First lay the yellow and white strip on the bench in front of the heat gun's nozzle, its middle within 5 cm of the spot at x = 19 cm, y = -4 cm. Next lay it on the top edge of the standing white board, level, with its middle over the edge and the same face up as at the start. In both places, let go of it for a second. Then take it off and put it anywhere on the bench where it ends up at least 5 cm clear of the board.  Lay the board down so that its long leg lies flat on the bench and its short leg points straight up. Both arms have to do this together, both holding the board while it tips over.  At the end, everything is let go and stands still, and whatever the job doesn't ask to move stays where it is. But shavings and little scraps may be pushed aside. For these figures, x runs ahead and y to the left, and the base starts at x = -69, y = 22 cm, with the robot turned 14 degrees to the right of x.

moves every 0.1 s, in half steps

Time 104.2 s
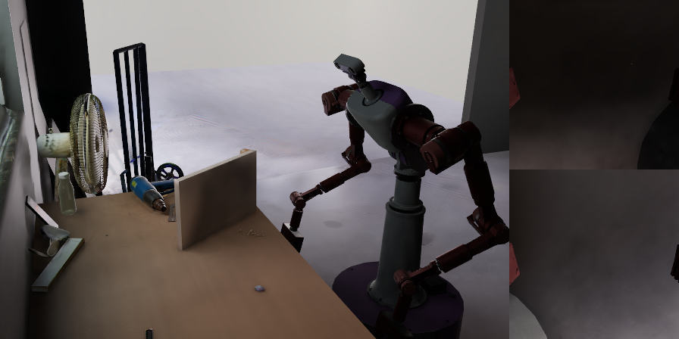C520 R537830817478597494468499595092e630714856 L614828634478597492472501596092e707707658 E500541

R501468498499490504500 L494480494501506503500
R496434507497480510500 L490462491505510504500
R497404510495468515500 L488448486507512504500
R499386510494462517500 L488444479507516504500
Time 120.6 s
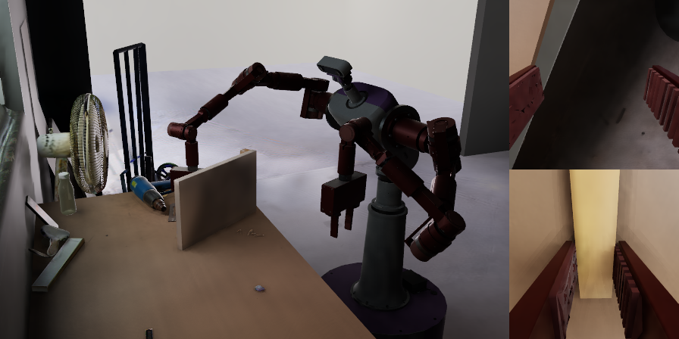C520 R444710702501600500402501521020e488602773 L563681601499600500570501571061e625659565 E500540

R500506500500502500521
R500500500500500500507
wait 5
R500502500
R500504500
hold
hold
hold
hold
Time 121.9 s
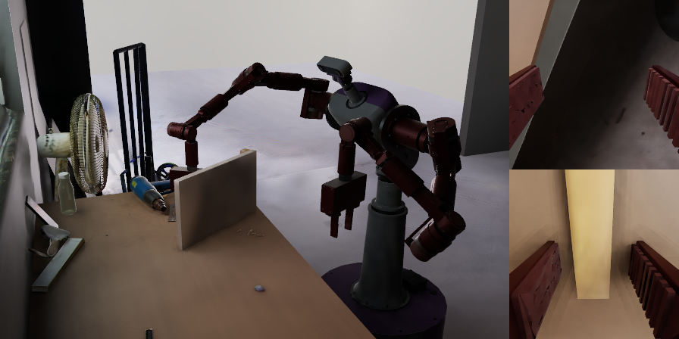C520 R443710702500600499402500522040e488602773 L563681601499600500570501571061e625659565 E500540

R500500500500500500472
R500498500500500500472
R500498500500500500491
R500500500500500500492
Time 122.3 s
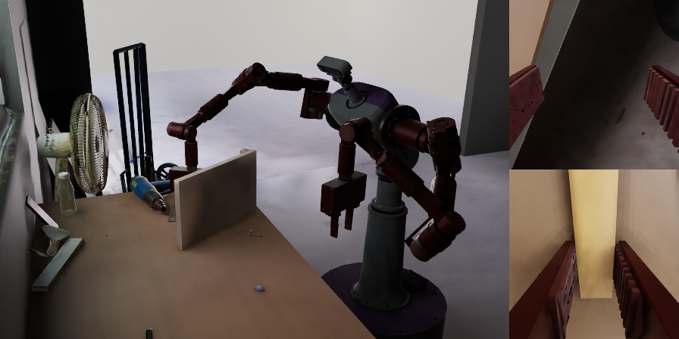C520 R443710702499600499402499522020e489601774 L563681601499600500570501571061e625659565 E500540

R506468501500502500492
R513436502500506500492
R529408501500510500490
R544392501500514500490
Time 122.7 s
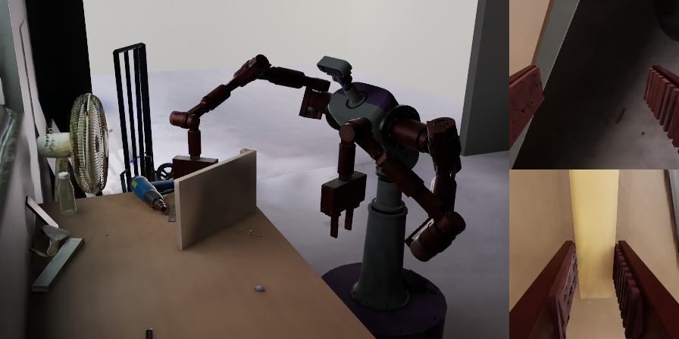C520 R446700702500600500404500526020e491594775 L563681601499600500570501571061e625659565 E500541

R548384501500516500490
R551382500499518502490e527428531
R555384496499518502490e530434530
R560386491500516500490
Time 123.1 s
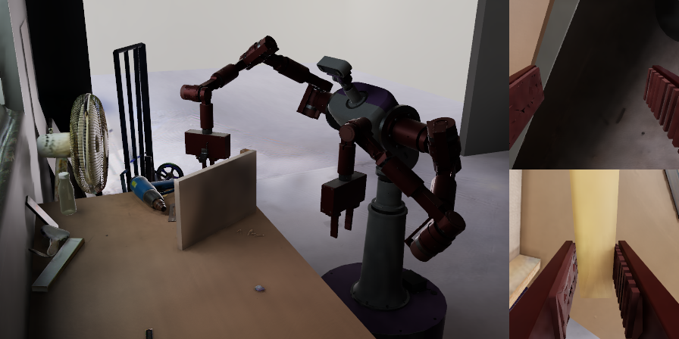C520 R459673702500600500409500541020e498577781 L563681601499600500570501571061e625659565 E500541

R563388491499516502490
R567392486499516502490
R572400480499518502490e536460504
R579412476500520500490e530472502
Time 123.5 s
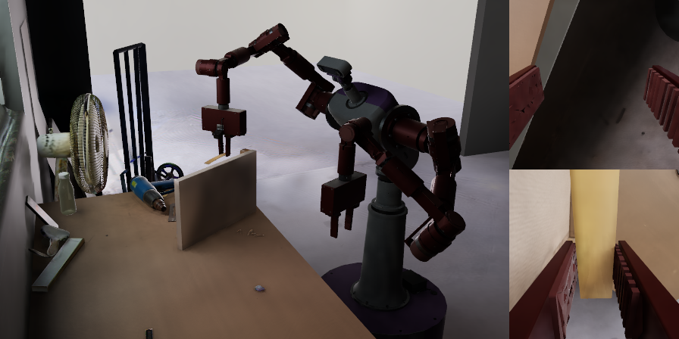C520 R475651698501600499416501554020e507566782 L563681601499600500570501571061e625659565 E500541

R571444473500518500490
R562476473500516500490
R536490486500508500490
R508498497e496502503
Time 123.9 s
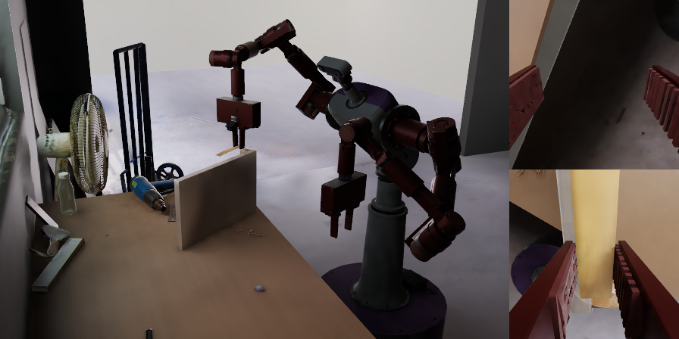C520 R486645694501600499421501562020e512562781 L563681601499600500570501571061e625659565 E500541

Re491506505
hold
hold
hold
R511512492
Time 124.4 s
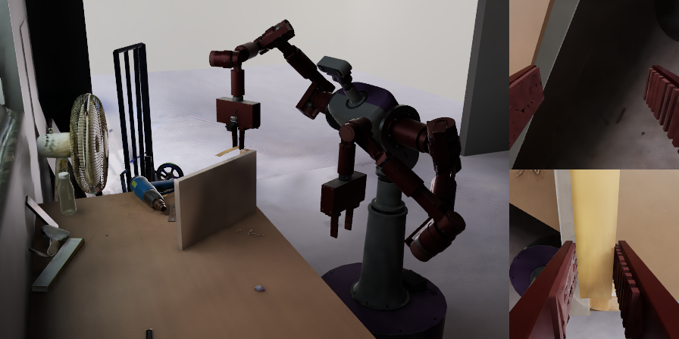C520 R486645693500600500421500561020e511563781 L563681601499600500570501571061e625659565 E500541

R521524484
R517526488
R506524496
R500514500e484512505
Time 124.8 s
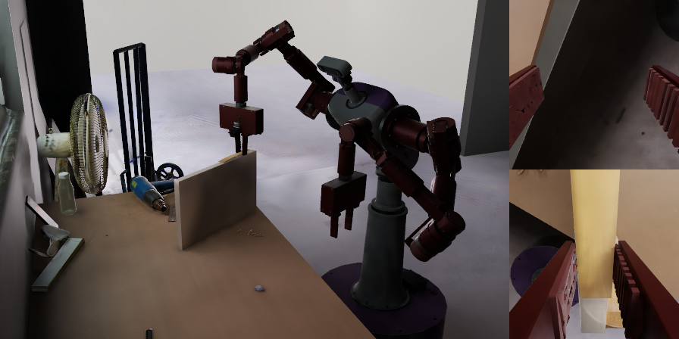C520 R488650692500600500421500561020e510564779 L563681601499600500570501571061e625659565 E500541

Re486510506
hold
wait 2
R500498500
R500494500
